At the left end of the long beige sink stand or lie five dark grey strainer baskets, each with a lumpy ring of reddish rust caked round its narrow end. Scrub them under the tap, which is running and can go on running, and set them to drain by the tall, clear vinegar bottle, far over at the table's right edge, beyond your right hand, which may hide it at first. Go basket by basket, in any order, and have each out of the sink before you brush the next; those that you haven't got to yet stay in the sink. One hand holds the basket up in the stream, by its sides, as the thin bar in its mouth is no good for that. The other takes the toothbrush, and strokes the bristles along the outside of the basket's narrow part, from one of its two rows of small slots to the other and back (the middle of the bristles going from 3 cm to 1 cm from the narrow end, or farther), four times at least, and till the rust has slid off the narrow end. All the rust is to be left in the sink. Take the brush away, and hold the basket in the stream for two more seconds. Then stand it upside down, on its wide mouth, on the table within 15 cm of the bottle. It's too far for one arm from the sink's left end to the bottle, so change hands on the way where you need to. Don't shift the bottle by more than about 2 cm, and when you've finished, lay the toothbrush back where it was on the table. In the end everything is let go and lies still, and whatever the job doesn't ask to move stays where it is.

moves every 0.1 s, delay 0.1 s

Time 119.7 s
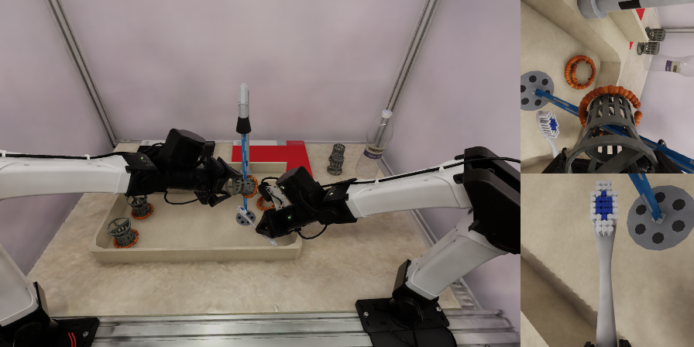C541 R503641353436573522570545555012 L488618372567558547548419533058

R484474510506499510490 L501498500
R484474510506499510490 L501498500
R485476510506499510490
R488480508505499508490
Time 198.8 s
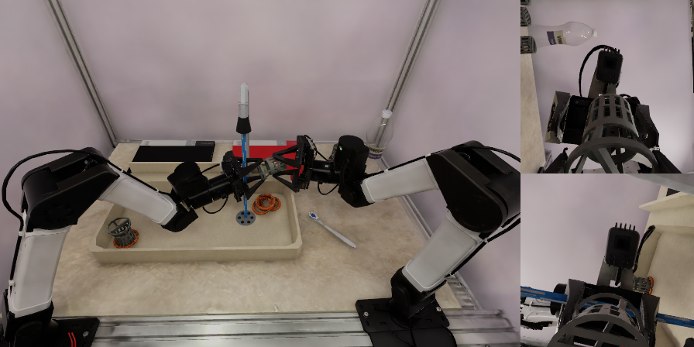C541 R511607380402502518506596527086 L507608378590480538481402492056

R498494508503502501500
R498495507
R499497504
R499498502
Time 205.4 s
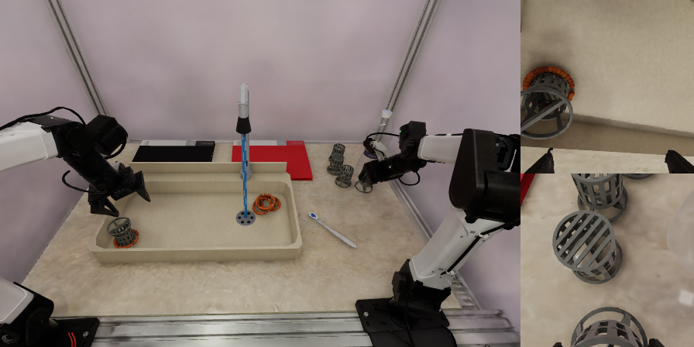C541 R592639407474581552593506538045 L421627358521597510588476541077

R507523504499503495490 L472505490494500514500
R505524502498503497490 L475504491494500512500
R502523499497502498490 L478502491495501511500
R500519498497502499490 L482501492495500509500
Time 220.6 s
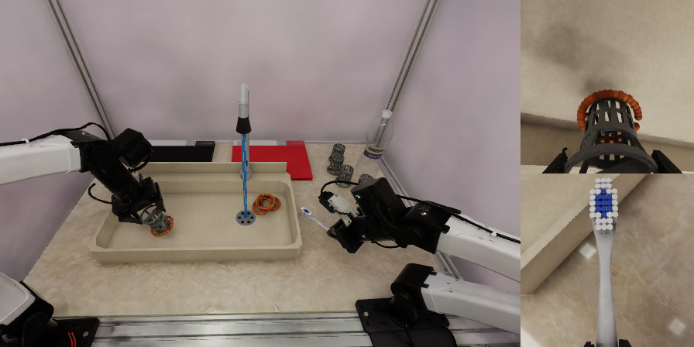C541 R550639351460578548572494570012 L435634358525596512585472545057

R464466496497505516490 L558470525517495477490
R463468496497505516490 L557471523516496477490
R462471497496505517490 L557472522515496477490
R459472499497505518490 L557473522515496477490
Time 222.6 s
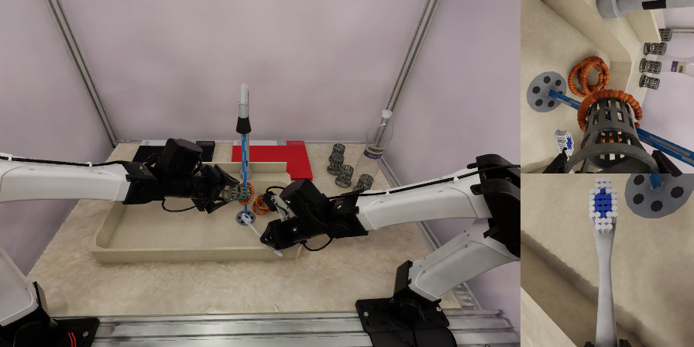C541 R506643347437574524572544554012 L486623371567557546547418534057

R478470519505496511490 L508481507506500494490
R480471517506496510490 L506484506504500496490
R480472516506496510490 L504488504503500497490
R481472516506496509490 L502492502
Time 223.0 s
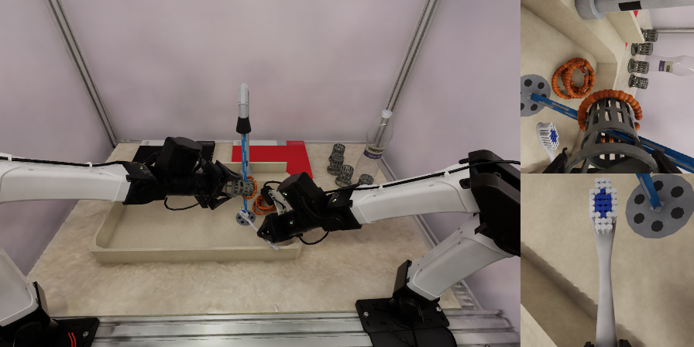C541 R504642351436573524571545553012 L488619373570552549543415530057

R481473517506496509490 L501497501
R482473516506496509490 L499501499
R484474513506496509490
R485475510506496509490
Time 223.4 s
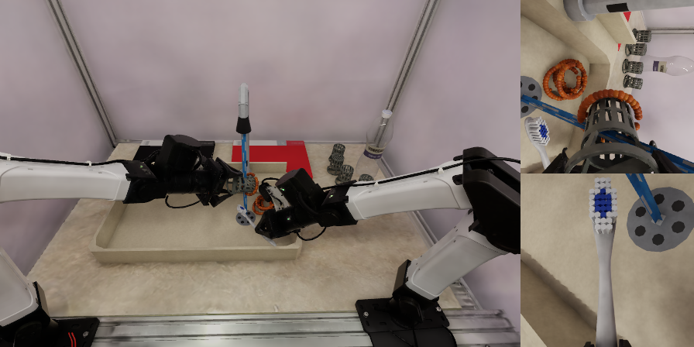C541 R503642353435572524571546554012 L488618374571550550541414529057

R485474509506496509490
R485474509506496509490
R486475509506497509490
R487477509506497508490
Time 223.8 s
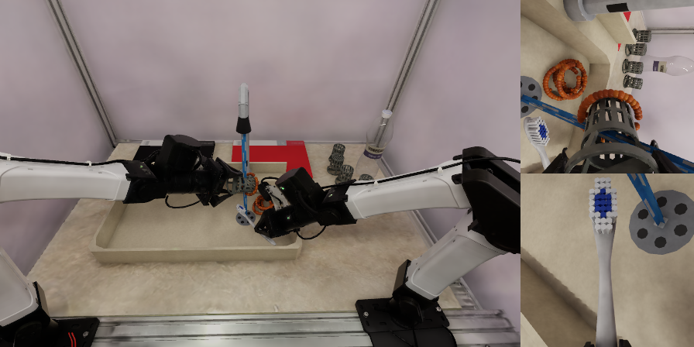C541 R502640353434571523570546555012 L488618374571550550541414529057

R491483506504498506490
R495489503502499504490
R498494501
R500497499
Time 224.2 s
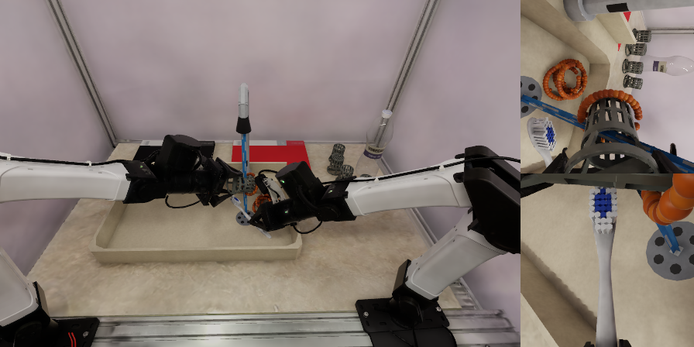C541 R499636355429566525566548558012 L488618374571550550541414529057

hold
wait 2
R505498502503498499490
R509497504506495498490
R509498504505495497490
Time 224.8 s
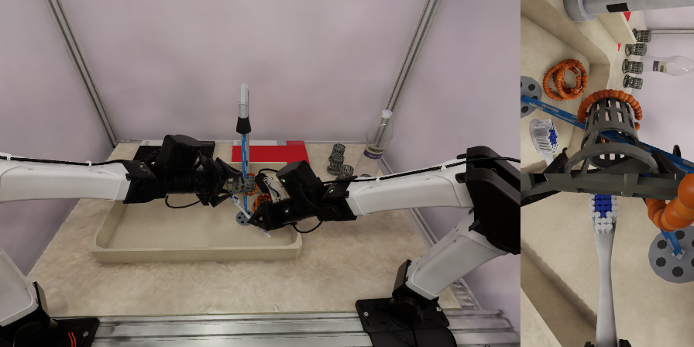C541 R499635356428565525565548559012 L488618374571550550541414529057

R508501502503497497490
R508500500500497497490
R511496501499498497490
R511495502499499497490
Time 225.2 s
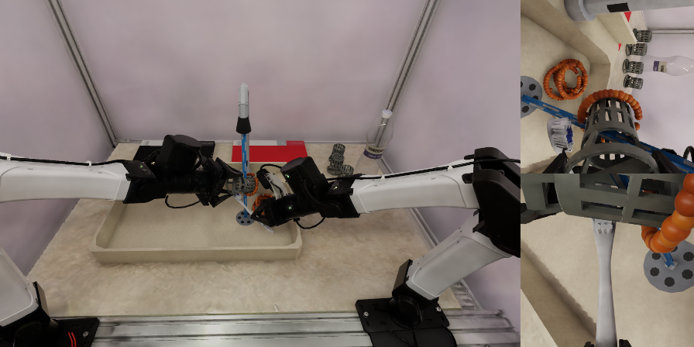C541 R500633358428564526563545563012 L488618373570551550542414529057

R509494501499499497490
R507497499499498497490
R507497500500498497490
R506498501501498497490
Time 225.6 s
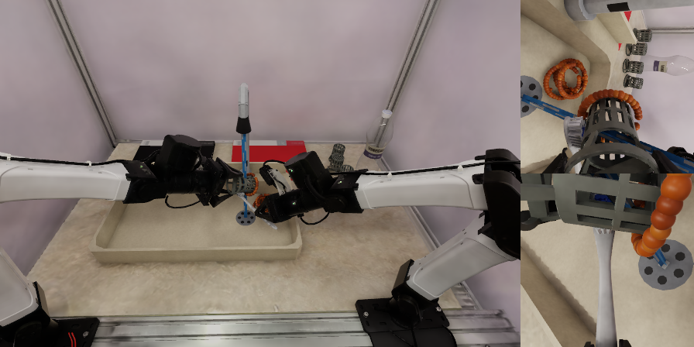C541 R502631358428565525563545563012 L488618373571551550541414529057

R504498501502498498490
R503498502487512504490
R502498502472525509490
R502498502459537514490
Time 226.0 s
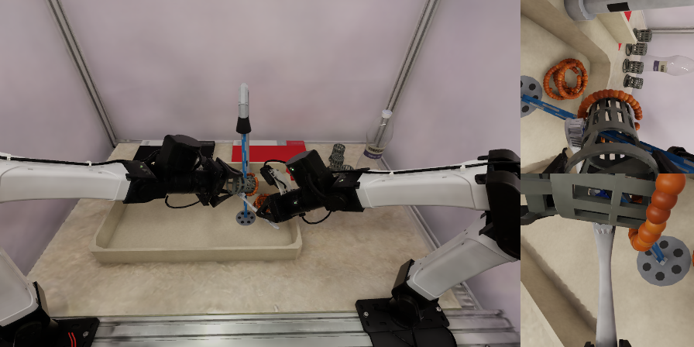C541 R503630358428566524564548561012 L488618373571551550541414529057

R502498502451544517490
R503499503462535513490
R503500503475524508490
R504505495483511502490
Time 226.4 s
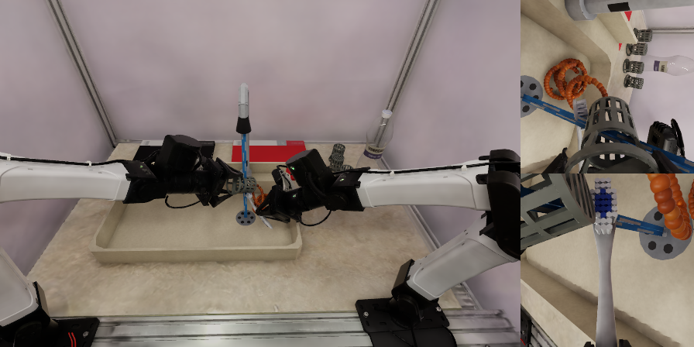C541 R503630358428565523569571517012 L488618373570551550542414529057

R505509488485504499490
R506510487488501497490
R506509489494497496490
R505507493499495496490
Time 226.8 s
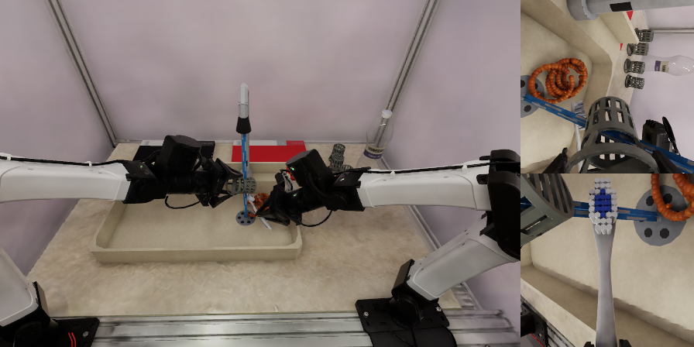C541 R503630356428566520569573506012 L488618373570551549542414529057

R504505495516481492490
R504505496532468488490
R504505497536464487490
R503504497535466488490
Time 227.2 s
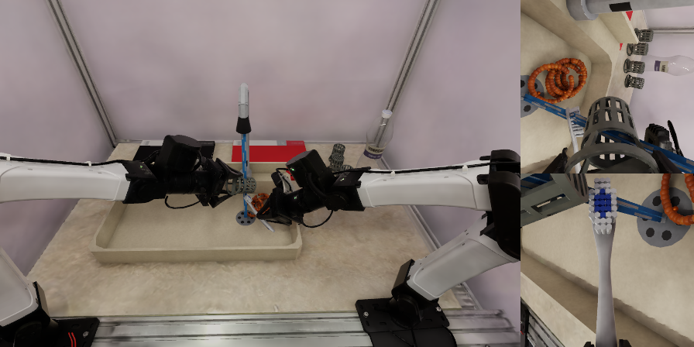C541 R504631355428567519569567528012 L488618373570551550542414529057

R502501502527477490490
R502499506521486493490
R501498509515494496490
R501498511512498497490
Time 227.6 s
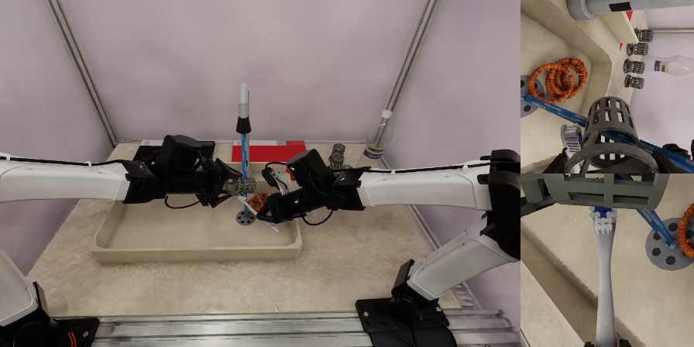C541 R503630356428567519563551558012 L488618373570551550542414529057

R500496512510500498490
R500496513510501499490
R500496511508501499490
R500496510507501499490
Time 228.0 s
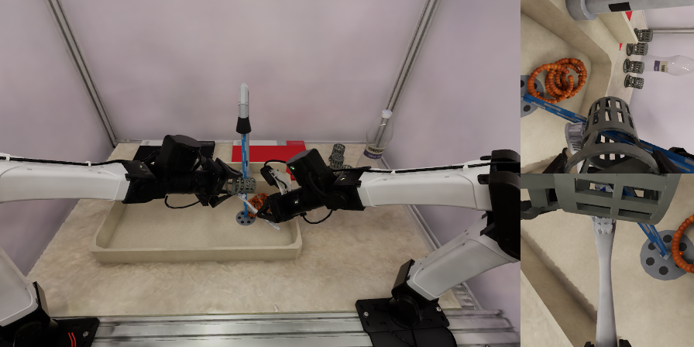C541 R503630357428566522562546563012 L488618373570551550542414529057

R500498506504501500490
R500500504502501500490
R500499504490512504490
R500499504478522508490
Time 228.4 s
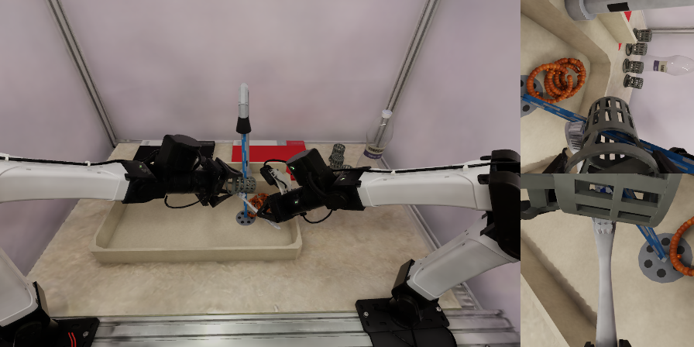C541 R504630357429566523562545564012 L488618373571551550542414529057

R500499504474526510490
R500499504475525509490
R500500504483518507490
R500500504489512504490
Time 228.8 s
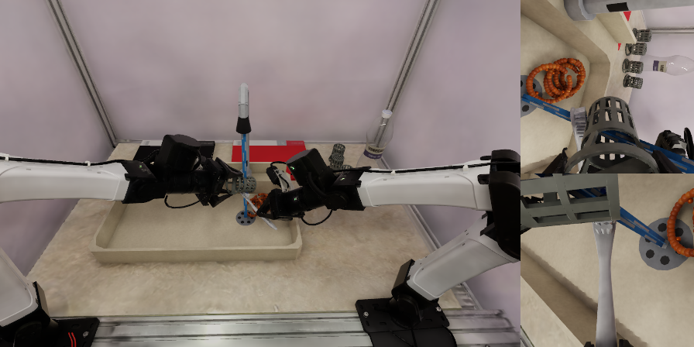C541 R503630357429566523569560541012 L488618373571550550541414529057

R501500504494508502490
R501500504497505501490
R501500504498504501490
R501500504499503500490
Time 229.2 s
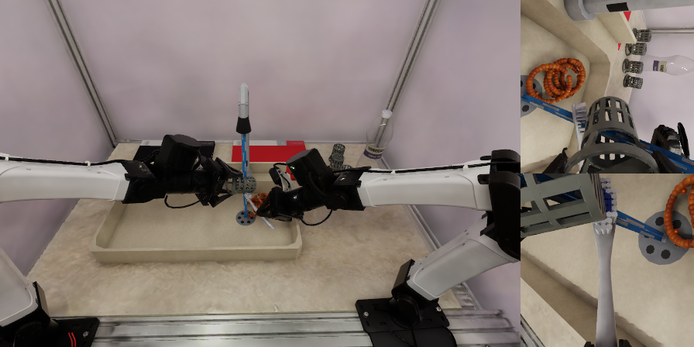C541 R503630357428566523569564533012 L488618373571550550541414529057

R501500503
R500500503
R500500503
R500500503
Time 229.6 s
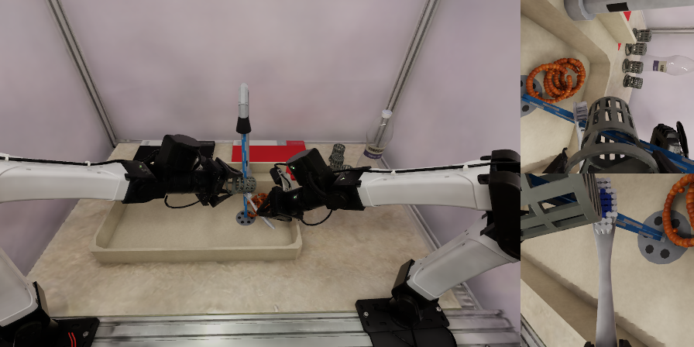C541 R503630358429566523570565531012 L488618373571550550541414529057

R500500502
R500500502
hold
hold
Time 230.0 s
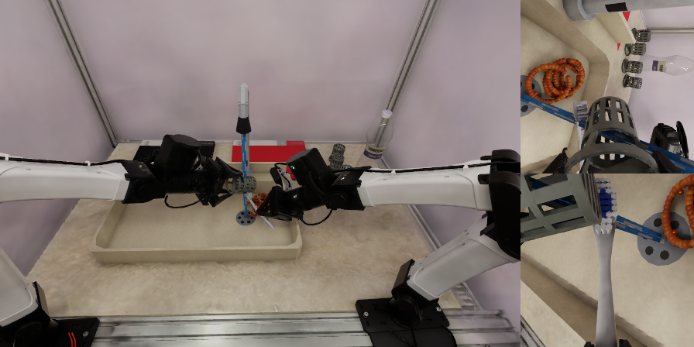C541 R503630358429566524570565531012 L488617373571550550541413529057

L500502500
L500503500
L500503500
L500503500
L500503500
L500502500
L500503500
L500502500
L500502500
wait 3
R500500500515487495490
R500500500530473490490
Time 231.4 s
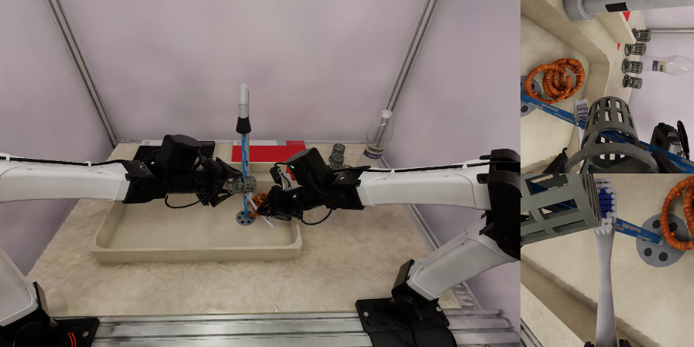C541 R503630358429566524570564531012 L488618373571550550541413529057

R500500500535469488490
R499499500534469489490
R499498500524479493490
R499498500516486496490
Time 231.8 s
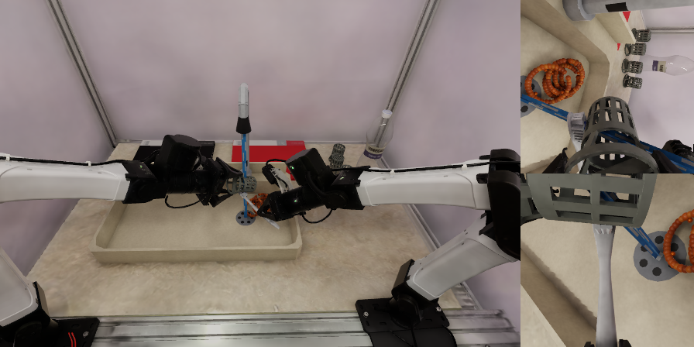C541 R504630358430567524564545562012 L488618373571550550541413529057

R499498500495505504490
R499498499477520510490
R498497499471526513490
R498498499471526513490
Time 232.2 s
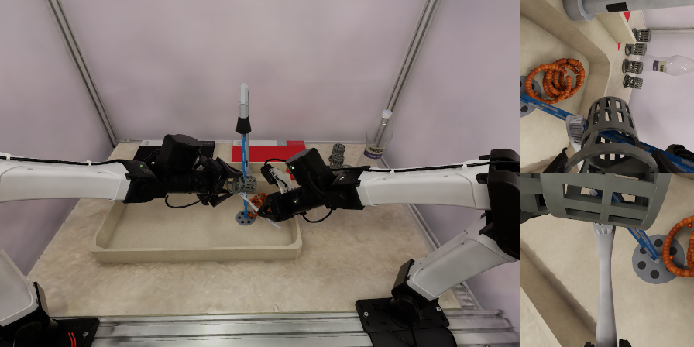C541 R504630359430567525566547559012 L489618373571550550541414529057

R499497499480518510490
R499497499487511507490
R499497499507493499490
R499497499524478493490
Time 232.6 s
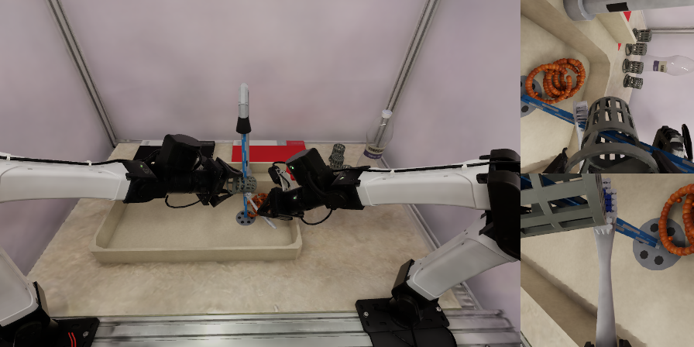C541 R504630358430567524571560538012 L489618373570551550542414529057

R499497499530473491490
R498497500530472491490
R498496500522480494490
R498496500514487497490
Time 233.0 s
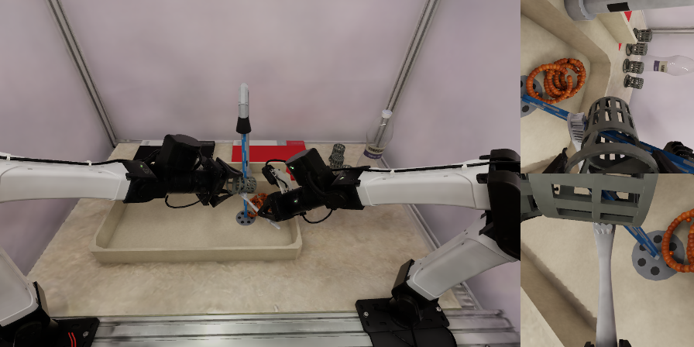C541 R504631358430568524564544563012 L488618373570551550542414529057

R498496500494505505490
R498496500477521511490
R498496500471526513490
R498496500471526513490
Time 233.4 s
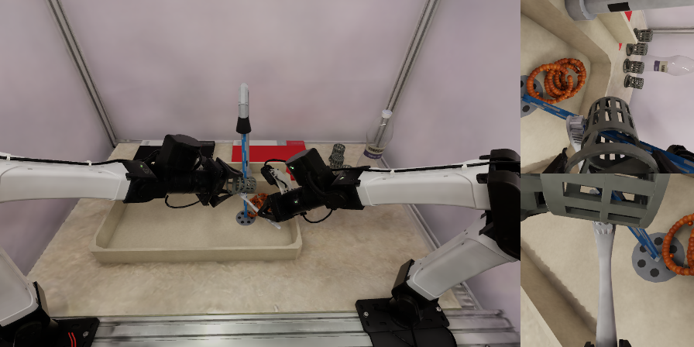C541 R504631358430568524566547559012 L488618373570551550542414529057

R498496500480518510490
R498496500488512507490
R498496500507494500490
R499496501524478494490
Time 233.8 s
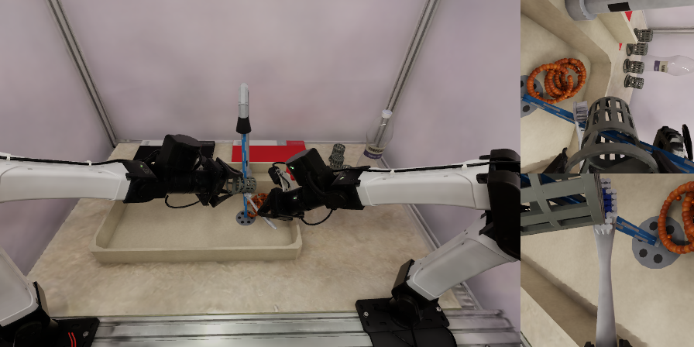C541 R504631358430568524571560538012 L488618373570551550542414529057

R498496500530473491490
R498495500531472491490
R498495500522480495490
R498495500515487498490
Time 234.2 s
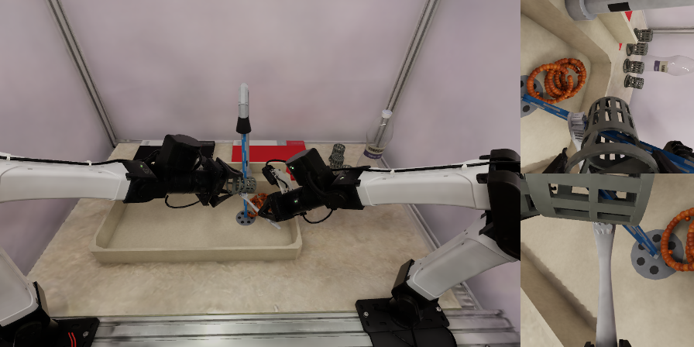C541 R504631358431568524565544562012 L488618373570551550542414529057

R497495500495505505490
R497495500478520512490
R497495500472526514490
R497495500471526514490
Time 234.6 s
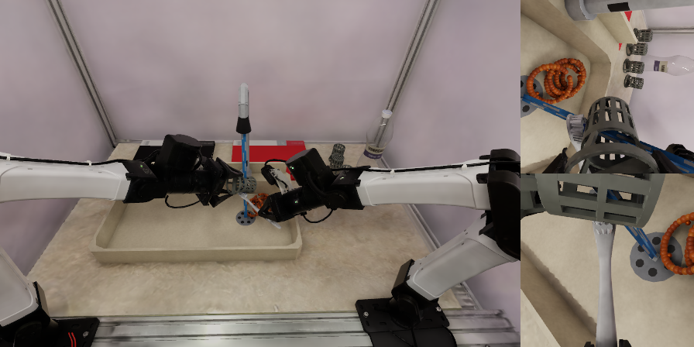C541 R504631359431568524566546559012 L488618373570551550542414529057

R498495500480518511490
R498494500488511508490
R498495500507493500490
R498495499524478494490
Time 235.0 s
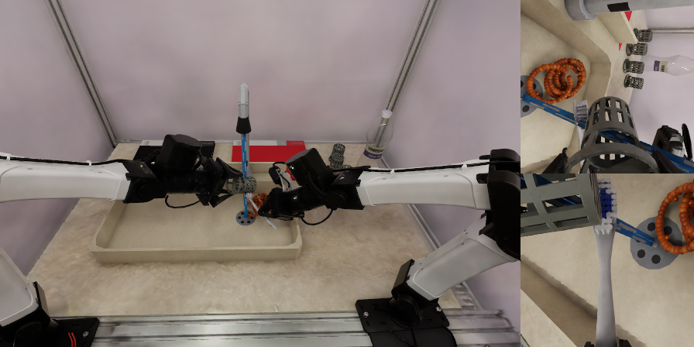C541 R504631359431568525571559538012 L488618373570551550542414529057

R498495499530472492490
R498495499530472492490
R498495499522480495490
R498495499514487498490
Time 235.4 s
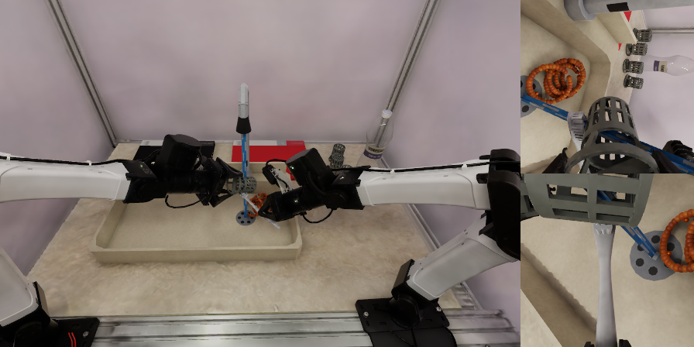C541 R504631359431568525565544563012 L488618373570551550542414529057

R497495499508492500490
R497495499505495501490
R497495499504496502490
R497494499503497502490
